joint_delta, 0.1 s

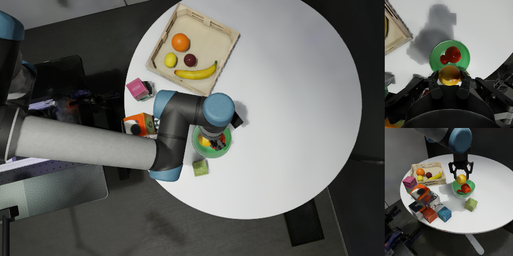R joints -203 -59 93 -124 -101 -45, 627 -175 152, -7 -17 -98, 37 -92 13, 57. Camera 562 -201 990, 2 8 -100, 97 -22 0

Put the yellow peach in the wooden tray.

R617542454505534526460
